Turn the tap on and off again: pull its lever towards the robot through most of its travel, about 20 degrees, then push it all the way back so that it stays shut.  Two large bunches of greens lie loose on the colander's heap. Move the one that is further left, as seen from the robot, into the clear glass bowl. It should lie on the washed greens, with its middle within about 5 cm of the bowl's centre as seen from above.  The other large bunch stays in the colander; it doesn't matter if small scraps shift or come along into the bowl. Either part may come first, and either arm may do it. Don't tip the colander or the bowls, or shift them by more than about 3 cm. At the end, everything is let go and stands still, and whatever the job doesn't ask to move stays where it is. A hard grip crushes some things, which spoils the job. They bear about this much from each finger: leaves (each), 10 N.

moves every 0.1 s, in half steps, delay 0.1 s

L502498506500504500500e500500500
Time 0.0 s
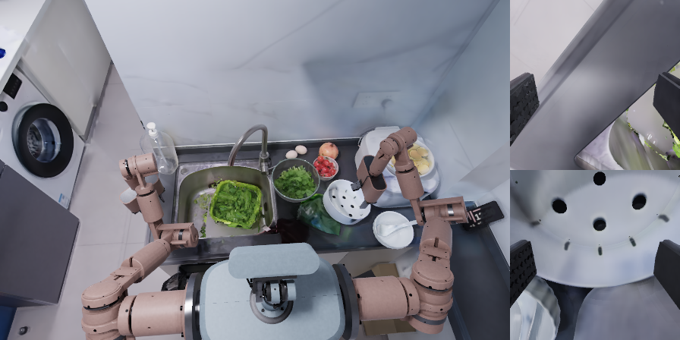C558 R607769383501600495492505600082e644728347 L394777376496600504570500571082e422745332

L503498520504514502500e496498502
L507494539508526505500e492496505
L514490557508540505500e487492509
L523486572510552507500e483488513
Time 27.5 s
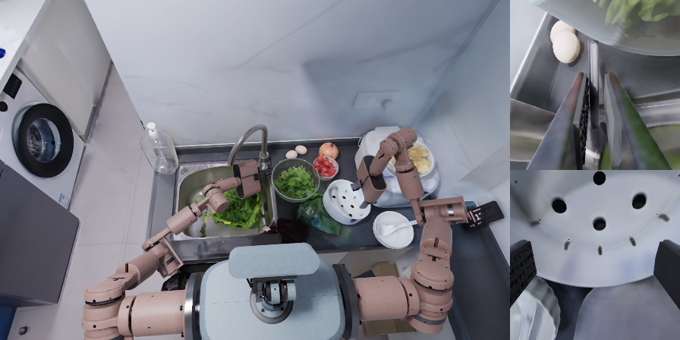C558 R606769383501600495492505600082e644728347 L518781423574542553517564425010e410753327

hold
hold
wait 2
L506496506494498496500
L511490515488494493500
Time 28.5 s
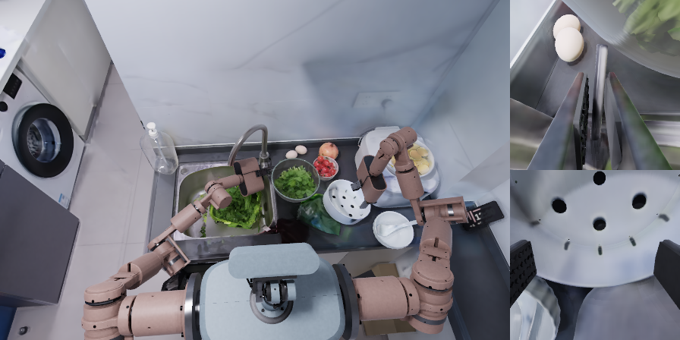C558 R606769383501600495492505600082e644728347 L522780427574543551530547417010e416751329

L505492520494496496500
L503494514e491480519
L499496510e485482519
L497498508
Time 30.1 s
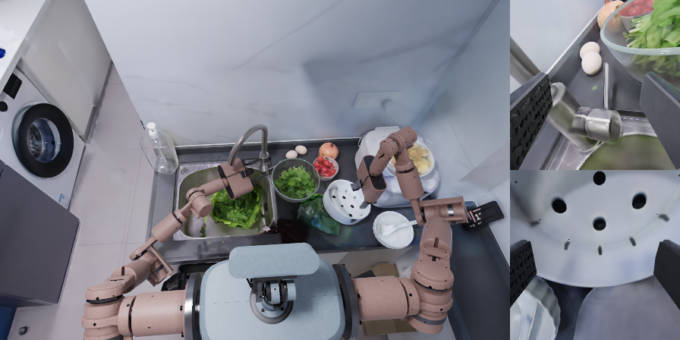C558 R606769383501600495492505600082e644728347 L505764416580524555544540419072e397758319

L484498493
hold
hold
hold
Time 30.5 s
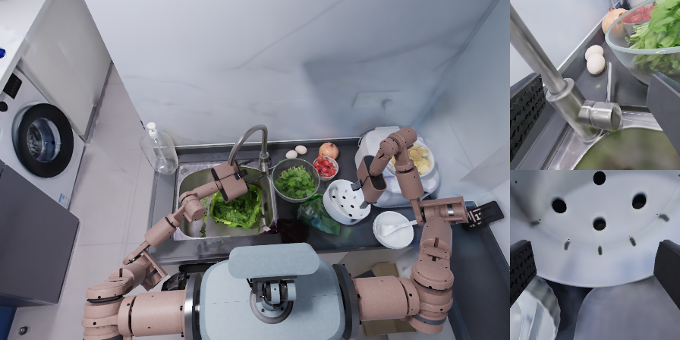C558 R606769383501600495492505600082e644728347 L503764416579524556544540420072e394759316

hold
hold
hold
hold
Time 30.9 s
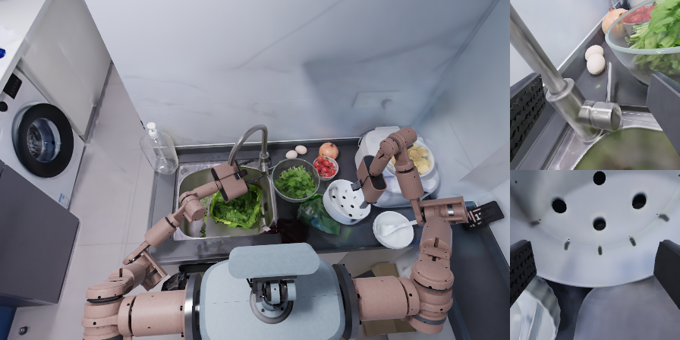C558 R606769383501600495492505600082e644728347 L503763416579524556544540420072e394759316

hold
hold
hold
hold
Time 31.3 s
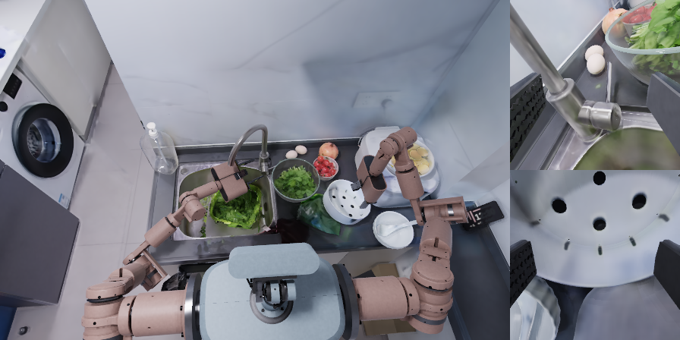C558 R606769383501600495492505600082e644728347 L503763416579524556544540420072e394759316

hold
hold
hold
hold
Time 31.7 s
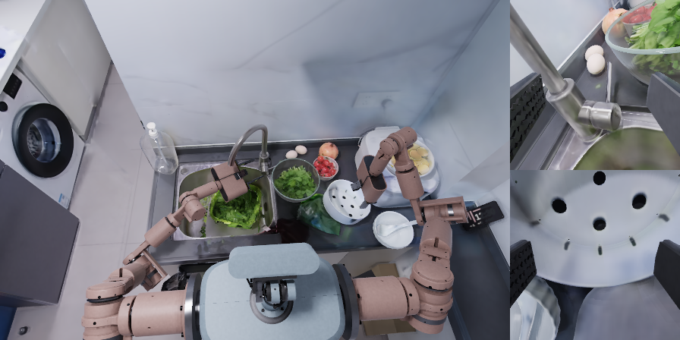C558 R606769383501600495492505600082e644728347 L503763416579524556544540420072e394759316

done
